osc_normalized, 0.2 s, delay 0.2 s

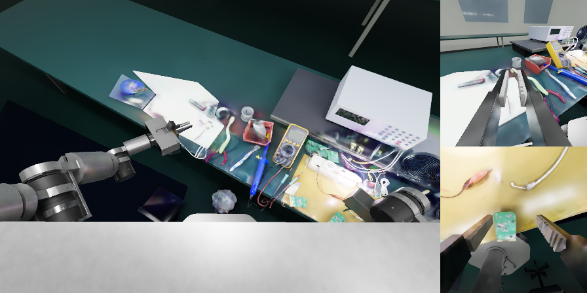R 216 -487 72, 3 -7 -100, -77 -64 2, 55. L 557 130 158, 56 -80 -22, -82 -57 1, 12. Base. Camera 83 2 870, 47 0 -88, 0 -100 0

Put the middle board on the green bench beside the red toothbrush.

[-0.003, 0.009, -0.001, 0.006, 0.002, 0.005, -0.39, 0.000, 0.000, 0.000, 0.000, 0.000, 0.000, 0.71, 0.000, 0.000, 0.000]
